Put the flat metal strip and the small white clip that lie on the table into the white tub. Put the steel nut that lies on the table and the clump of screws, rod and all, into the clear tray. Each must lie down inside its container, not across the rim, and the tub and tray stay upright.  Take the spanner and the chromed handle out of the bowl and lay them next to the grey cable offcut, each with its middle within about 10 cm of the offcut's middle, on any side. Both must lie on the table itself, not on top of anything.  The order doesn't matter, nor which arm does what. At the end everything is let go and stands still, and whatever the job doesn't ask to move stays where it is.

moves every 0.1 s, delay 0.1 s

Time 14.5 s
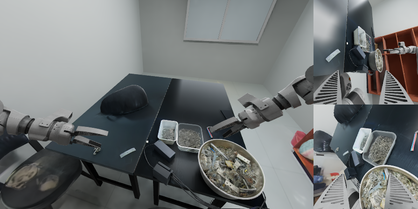C537 R569621353435576509575561526119e626551274 L442618341586550511551416483119e376542261 E500536

B521493514
B521493514
B521493513
B517495509
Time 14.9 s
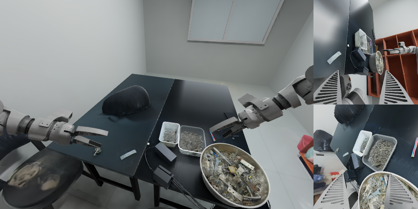C536 R573616354435576509575561526119e631546275 L446613341586550512551416484119e381537260 E500536

B512497505
B508499503
B505500501
hold
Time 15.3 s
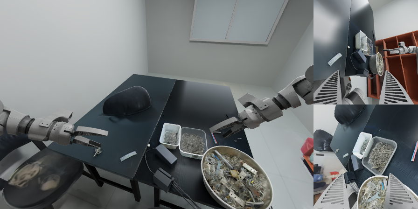C536 R570617351435576508575561527119e629547273 L443614337586550513551416484119e379538256 E500536

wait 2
R499500500e499500502
R497502500500499499500e499499503
R494505499500498497500e499498505
R491505501501497495500e498496507
